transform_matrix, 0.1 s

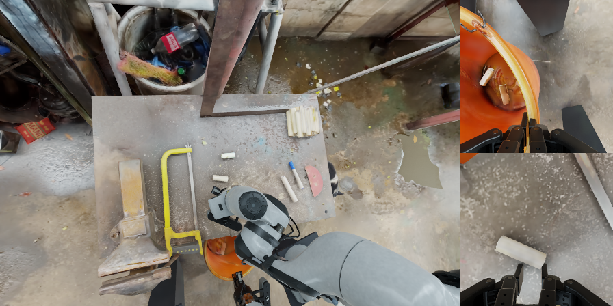R 380 -110 23, 1 0 -100, 71 70 1, 27. L 22 -42 -87, 13 -3 -99, -95 28 -13, 5. Camera 493 33 876, 4 -26 -97, -36 -91 22
right matrix: -0.700 0.714 0.007 0.380 0.714 0.700 0.001 -0.110 -0.004 0.005 -1.000 0.023; gripper: 0.027
left matrix: -0.279 -0.951 0.131 0.022 -0.960 0.277 -0.031 -0.042 -0.007 -0.135 -0.991 -0.087; gripper: 0.005

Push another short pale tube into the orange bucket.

right matrix: -0.883 0.470 -0.002 0.354 0.470 0.883 -0.004 -0.100 0.000 -0.004 -1.000 0.028; gripper: 0.026
left matrix: -0.279 -0.951 0.132 0.022 -0.960 0.278 -0.031 -0.042 -0.007 -0.135 -0.991 -0.087; gripper: 0.000
